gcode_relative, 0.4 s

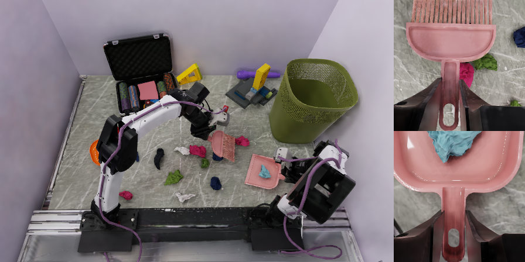R 152 -377 52, 19 45 -87, 93 -37 1, 26. L 301 -58 128, -12 -61 -78, -99 13 4, 21. Camera -180 9 947, 52 -3 -85, -2 -100 3

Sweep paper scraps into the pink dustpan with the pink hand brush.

T1 G91 G1 X0.0 Y0.0 Z0.0 A0.0 B0.0 C0.0 S0.0
T2 G91 G1 X-0.4 Y0.2 Z-0.3 A0.3 B-0.1 C0.0 S0.0
